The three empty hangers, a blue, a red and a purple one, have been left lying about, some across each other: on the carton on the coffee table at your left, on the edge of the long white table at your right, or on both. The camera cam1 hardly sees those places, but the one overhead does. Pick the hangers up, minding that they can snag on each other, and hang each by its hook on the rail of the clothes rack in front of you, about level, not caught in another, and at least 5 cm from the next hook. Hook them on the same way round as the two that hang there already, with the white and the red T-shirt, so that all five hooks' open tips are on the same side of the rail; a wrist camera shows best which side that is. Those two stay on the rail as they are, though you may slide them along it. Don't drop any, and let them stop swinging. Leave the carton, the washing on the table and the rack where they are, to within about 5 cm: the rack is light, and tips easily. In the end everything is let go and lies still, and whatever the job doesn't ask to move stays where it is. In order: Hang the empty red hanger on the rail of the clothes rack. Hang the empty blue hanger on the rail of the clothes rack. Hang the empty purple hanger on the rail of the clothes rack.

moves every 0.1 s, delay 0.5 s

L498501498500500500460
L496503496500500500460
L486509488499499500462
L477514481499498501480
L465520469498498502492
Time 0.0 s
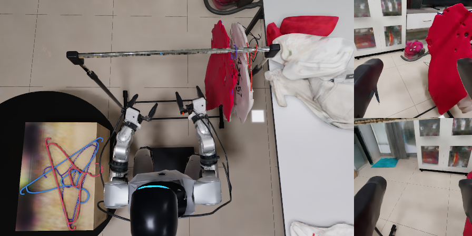C580 R516739321466516593594512532077e538742235 L476746313542517589591493459077e449747227

L457523462498497502500
L451523455497496504500
L450521452497496505500
L449519448496495506500
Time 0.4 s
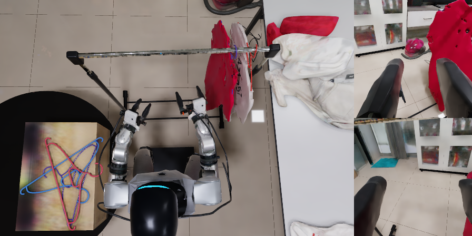C580 R516739321466516593594512532077e538742235 L472751309541520589591493460025e448746221

L449517445495495507500
L449514442494495509500
L449512440492494510500
L450508437491494510500
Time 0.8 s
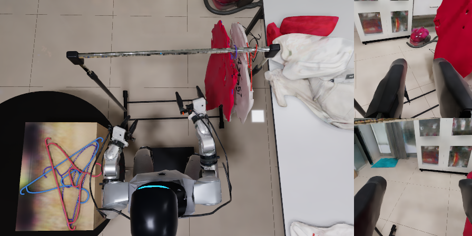C580 R516739321466516593594512532077e538742235 L457761291536528589593494464024e445740206

L451506435490494511500
L452502432489493512500
L453500430488493513500
L454495428487492513500
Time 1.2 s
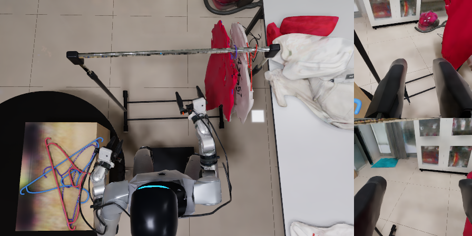C580 R516739321466516593594512532077e538742235 L441768270529539587595499469024e444730191

L455491426486492513500
L457486424484491514500
L458483422483491514500
L461479423482490514500
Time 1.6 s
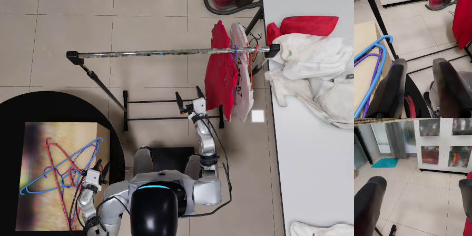C580 R516739321466516593594512532077e538742235 L428770245518554582597506475024e446719183

L463476424482490514500
L469476434484491513500
L474478444486492511500
L481483461490493508500
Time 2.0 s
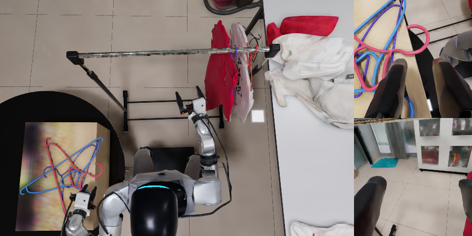C580 R516739321466516593594512532077e538742235 L416767220504570572597515480024e449710178

L486486473493495506500
L490489483496496504500
L492491486496497503500
L492491488497497503500
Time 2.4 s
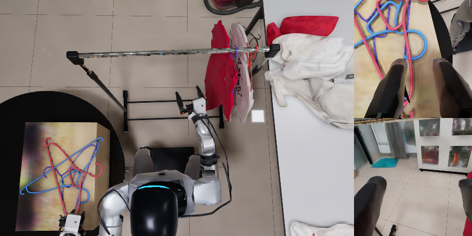C580 R516739321466516593594512532077e538742235 L408762199490581558596523484024e450704177

L493492488497497503500
L493492488497497503500
L493492489497497503500
L494494492498498502500
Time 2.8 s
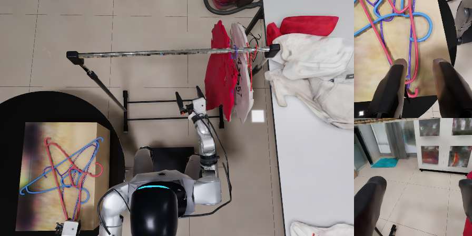C580 R516739321466516593594512532077e538742235 L407761195487582555596525485024e450703177

L496496496
L498498497
hold
hold
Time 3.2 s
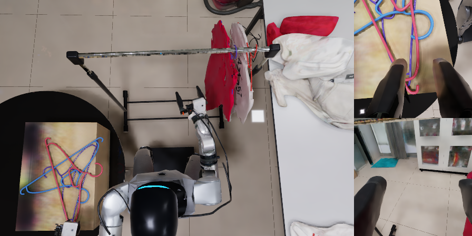C580 R516739321466516593594512532077e538742235 L406759193485583554596526486024e450702177

hold
hold
L500502501
L500505501
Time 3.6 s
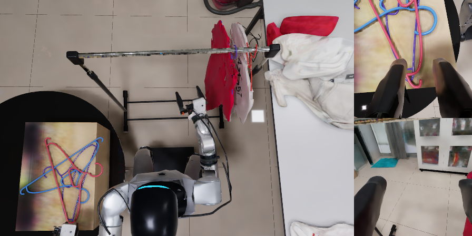C580 R516739321466516593594512532077e538742235 L405759192484583553595527487024e450702177

L500517503
L500528504499500499500
L500535507
L500537507499500498500
L500534509
L499530508
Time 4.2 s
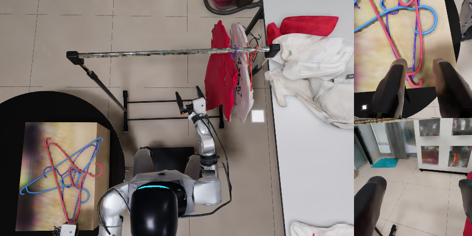C580 R516739321466516593594512532077e538742235 L405760193483583553595527487024e450704177

L500524508
L500520508
L501516508
L500515508
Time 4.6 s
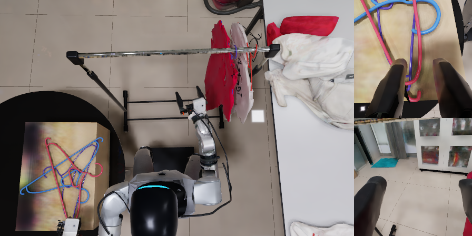C580 R516739321466516593594512532077e538742235 L404772196484583553596526488024e447711179

L500513507
L500511506
L501507504
L502505504
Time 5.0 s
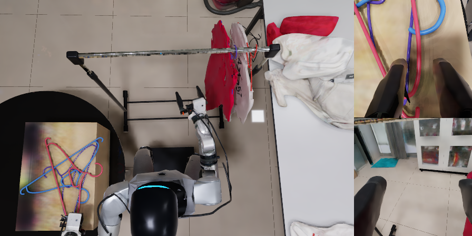C580 R516739321466516593594512532077e538742235 L403779199484583553596526488024e445716181

L502504504
L502504503
L502503503500501499476
L502503504500501499476
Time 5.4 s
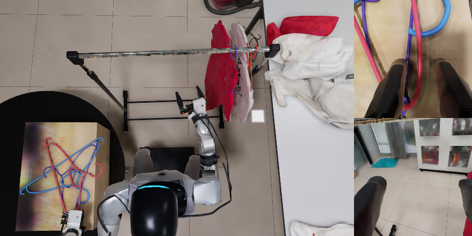C580 R516739321466516593594512532077e538742235 L403781200484584552596526488024e444718182

L501502503500501499490
L501502502500501499495
L501501501500501500496
L501500500500500500496
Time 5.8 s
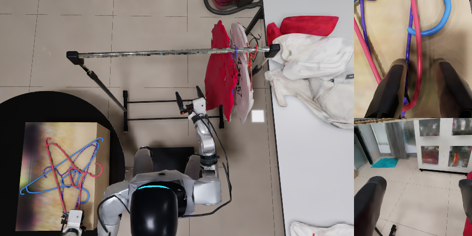C580 R516739321466516593594512532077e538742235 L403782200484584552596526488010e444718183

hold
hold
L501501498
L501500498
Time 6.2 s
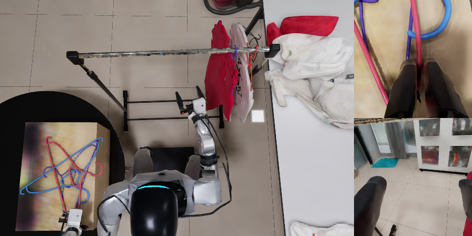C580 R516739321466516593594512532077e538742235 L403782201485584552596525487005e444718183

hold
hold
hold
hold
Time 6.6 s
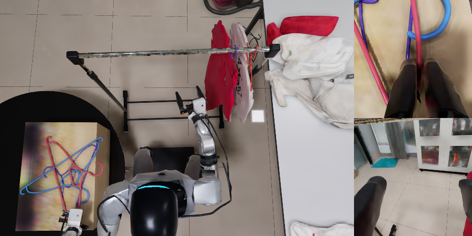C580 R516739321466516593594512532077e538742235 L403782201485584553596525487005e444718183

L500498499
L500496500
L500484501
L499472502
L497461505
L496456509503500501496
L496465509503500501496
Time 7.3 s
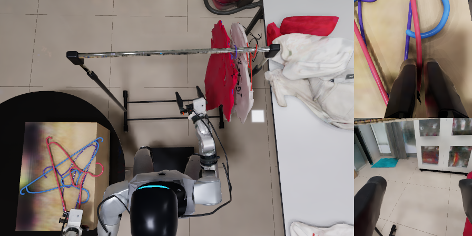C580 R516739321466516593594512532077e538742235 L403782200485584552596525487005e445716182

L496477509503500501496
L496488507503500502496
L496493504
L496496503
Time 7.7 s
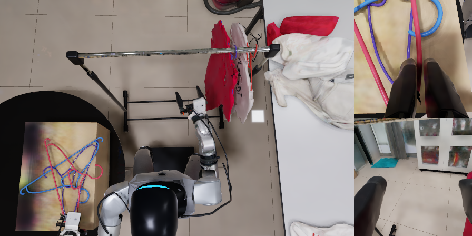C580 R516739321466516593594512532077e538742235 L404771198486586549596523487005e447710179

L496496503
L497496502
L497496503
L497497502
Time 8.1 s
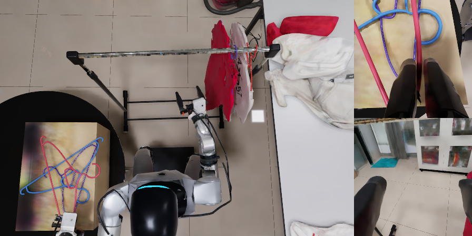C580 R516739321466516593594512532077e538742235 L404766200486585551596524487005e448705177

L498498501
hold
hold
hold
hold
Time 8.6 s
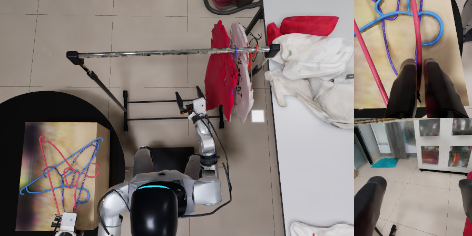C580 R516739321466516593594512532077e538742235 L403765200485584552596525487005e449705177

L502500503501501498496
R501500500 L503500506502501497496
R503499499500498498500 L512501518505503492496
R506499498501497496500 L520503529507504488496
R508498497501497495500 L533504546511507480496
R508497497502498496500 L541504556514508475496
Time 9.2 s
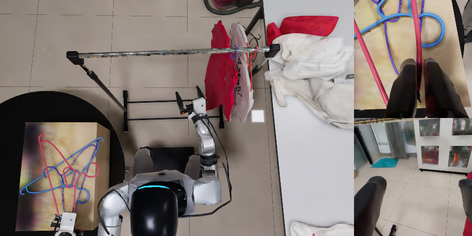C580 R516739321466516593594512532077e538742235 L403765201485584552596525487005e448705177

R508496498502499496500 L548504563515509471496
R508496498502499497500 L552503564514509469496
R508496498502500498500 L556501563512509469496
R507497498 L558500561511508468496
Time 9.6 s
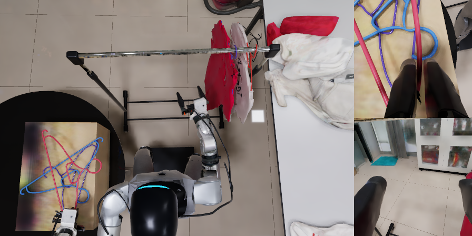C580 R518739321464518592593508535077e540741235 L408765209497581559598515485005e447706178

R506496498502501500500 L560498560509507468496
R505496498503502500500 L561496558507507469496
R505496498503502500500 L563494556505507469496
R504496499503502500500 L565492554504507470496
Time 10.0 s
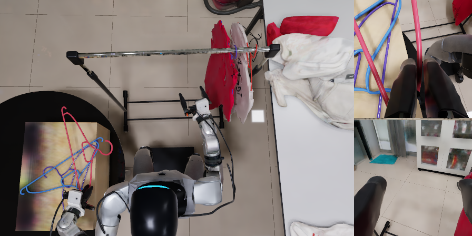C580 R520738320464517592593504536077e542741234 L423766232528563572596486476005e442711181

R504496499 L566489552503507471496
R504497499 L567487550501507472496
R505497498502501499500 L569485548500507474496
R506497498502502499500 L570483546499507476496
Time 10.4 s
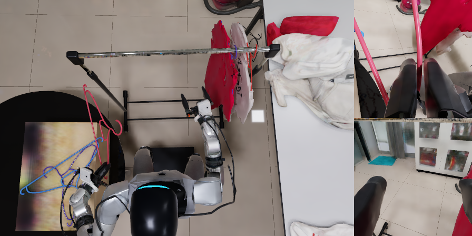C580 R522738319465515592594504535077e543741233 L441765255551539576584457466005e438721188

R506496498503502499500 L571482543497508479496
R506496499502502499500 L571481542496508480496
R505496499502502499500 L571480539495508483496
R505497498 L570479537496508486496
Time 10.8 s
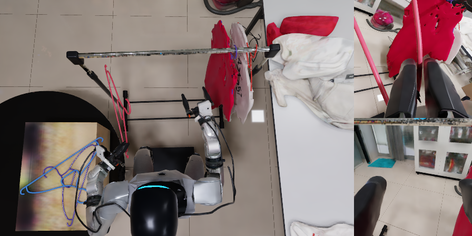C580 R522737319465513593594504534077e543741232 L461761275564517575564434461005e439734200

R505498498502501499500 L561480529497508490496
R505498499 L552482523497507493496
R504498500 L536485513499506496496
R504500500 L525486506501505498496
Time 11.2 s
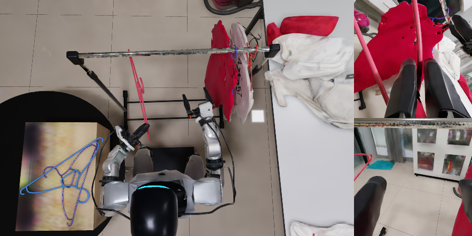C580 R523736319466511593594503534077e543741231 L482756293569503573544419461005e446744215

R503501500 L517488501503504499496
R503501500 L514486500505504499496
R502501500 L513485500506504499496
R502501500 L512484500506504499496
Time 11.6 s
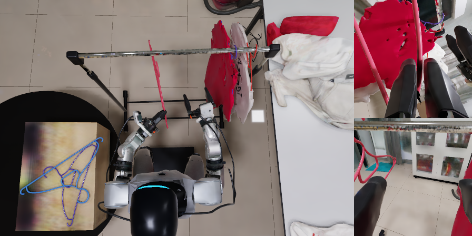C580 R524735318467509594594503533077e543741230 L497752304571501570535413466005e454747227

L512484500506505499496
L512484500506505499496
L509488499504504500496
L505494499502502500496
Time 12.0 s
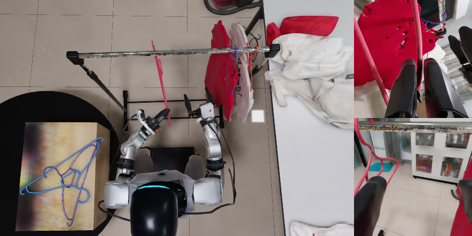C580 R524735318467510594594502533077e543741230 L498753304571502571535412468005e455747228

L503496500
L501498500
L501499500
hold
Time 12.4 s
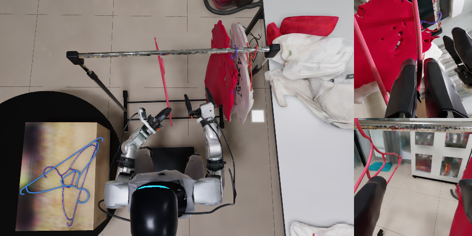C580 R525735318467510594595502532077e543741230 L500750305573499568533413463005e455747229

hold
hold
hold
L500501501
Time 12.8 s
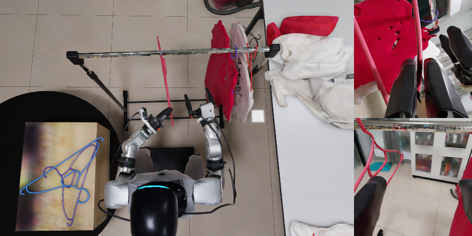C580 R525735318468510594595502532077e543741230 L501749304574498568533413462005e455747230

L500500503
L499501509
L498501514
L496504521
L495506526
L494513528
L493518527
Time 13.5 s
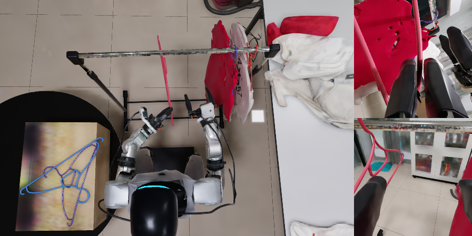C580 R525735318468510594595502532077e543741230 L501749306574498567533414462005e455747232

L493522520
L493523514
L494520508
L496514505
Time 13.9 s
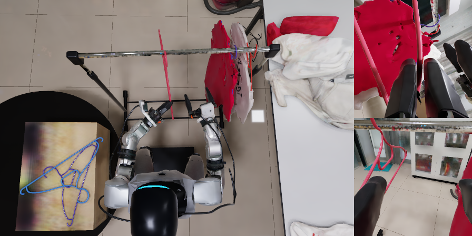C580 R525735318468510594595502532077e543741230 L501750314575497566532414461005e456745239

L498508502
L498503502
L498500502
L498500502
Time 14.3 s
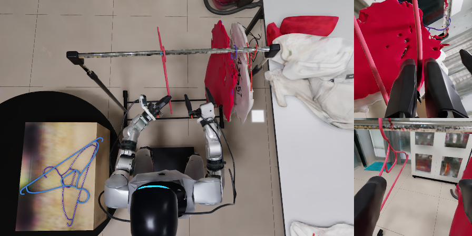C580 R525735318468510594595502532077e543741230 L499757319574499567532413462005e456743246

L498499502
L498499502
L499499501
hold
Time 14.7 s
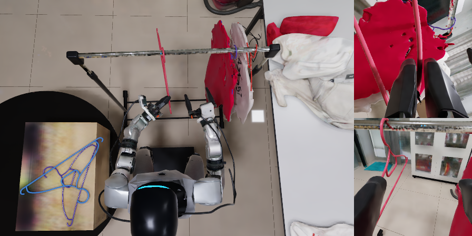C580 R525735318468510594595502532077e543741230 L499760319574499567532413462005e457742247

hold
hold
L500500500500500499530
L500500500500500499530
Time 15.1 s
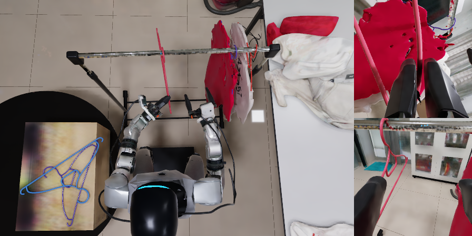C580 R525735318468510594595502532077e543741230 L499760320574499567532413463005e457742248

L500500500500500499520
hold
hold
hold
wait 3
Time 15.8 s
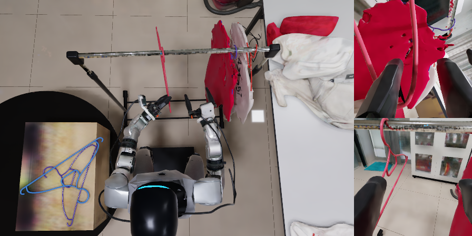C580 R525735318468510594595502532077e543741230 L499759320574498567532413462033e457742248

hold
hold
L499500499
L497500498
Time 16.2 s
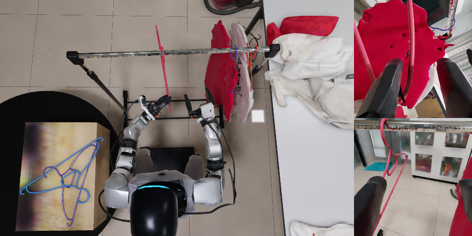C580 R525735318468510594595502532077e543741230 L499759320574498567532413462033e456742247

L491500493
L486502488
L475503481500500503500
L469504476501500505500
L467510481503497517500
L470515488505495527500
L470521494506494536500
L470525496506493540500
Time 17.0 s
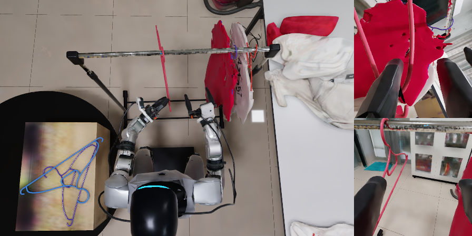C580 R525735318468510594595502532077e543741230 L494760316574498567532413463033e453744243

L469526497506491542500
L467525496506490542500
L464522494506491542500
L462520492506491542500
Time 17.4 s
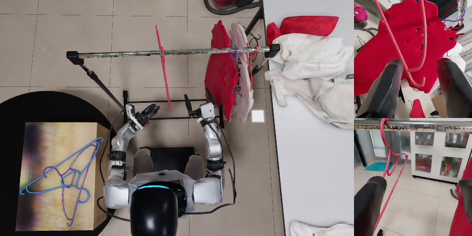C580 R525735318468510594595502532077e543741230 L483765310569516571556426462033e447745234

L461518488507491542500
L460516486507491542500
L458511483508491543500
L457508481508491543500
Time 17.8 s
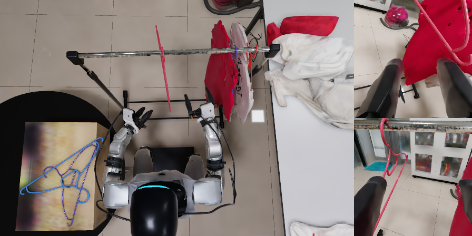C580 R525735318468510594595502532077e543741230 L472774308546542578587464467033e443745228

L457505477507492543500
L457501475507492543500
L458497471508493544500
L459494468508494544500
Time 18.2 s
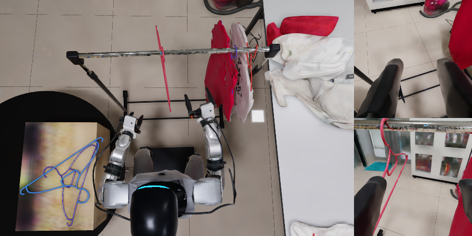C580 R525735318468510594595502532077e543741230 L460780303514552584596513476033e440744222

L461490465508495544500
L463487462507496544500
L467485461506496543500
L471483461505496543500
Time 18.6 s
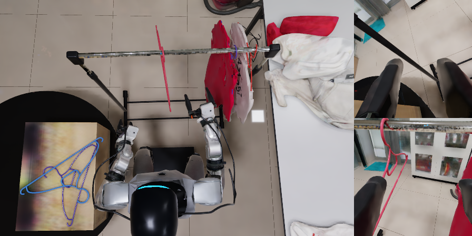C580 R525735318468510594595502532077e543741230 L446781294481545587579560487033e439742215

L477485466504495536500
L483487470502495530500
L489492479500497520500
L493495485499499513500
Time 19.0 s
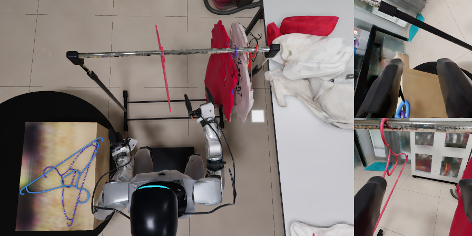C580 R525735318468510594595502532077e543741230 L434778281458523588541591496033e439740208

L496498491499500507500
L498500492499500505500
L498501493499500504500
L499500494499500503500
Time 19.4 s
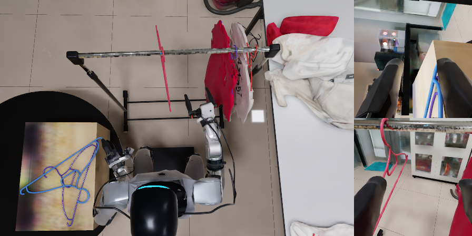C580 R525735318468510594595502532077e543741230 L428773273448503585507600500033e441739205

L499500495499501503500
L499500495499501503500
L499500496
L499500497
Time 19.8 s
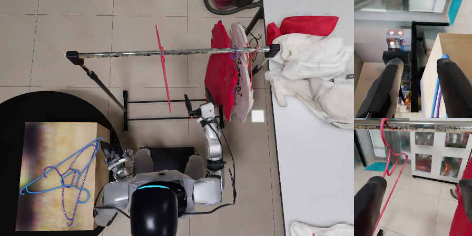C580 R525735318468510594595502532077e543741230 L428773272447501585503600501033e441739204

L499500498
hold
hold
hold
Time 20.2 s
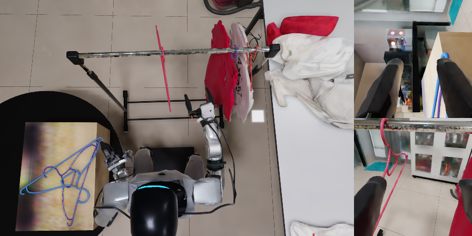C580 R525735318468510594595502532077e543741230 L428773271448501585501600500033e441739204

hold
L500502499
L501503498
L502510496500498500500
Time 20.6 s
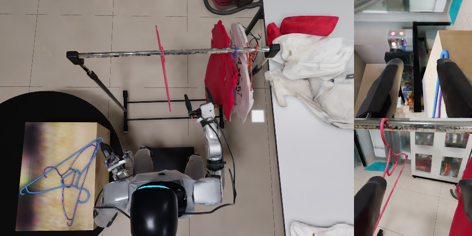C580 R525735318468510594595502532077e543741230 L427773270448501585501600500033e441739203

L504517495500496499500
L500522500500495499500
L495523506500495499500
L490519512499497499500
L488514515
L488508515
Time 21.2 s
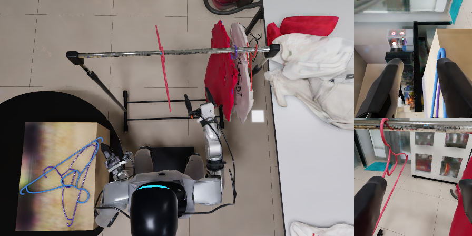C580 R525735318468510594595502532077e543741230 L428775269447500585500600500033e443740205

L489506514
L491504511
L493503510
L495502506
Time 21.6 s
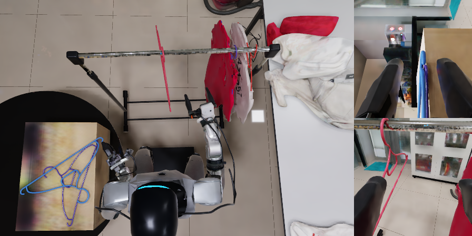C580 R525735318468510594595502532077e543741230 L426781273444500583500600500033e445743210

L497502504
L498501502500499499467
L499501502500499499467
L499501502500499499481
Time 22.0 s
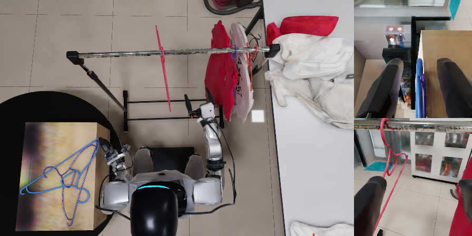C580 R525735318468510594595502532077e543741230 L422782277444500583500600500033e444744214

L499501502500499499495
hold
hold
hold
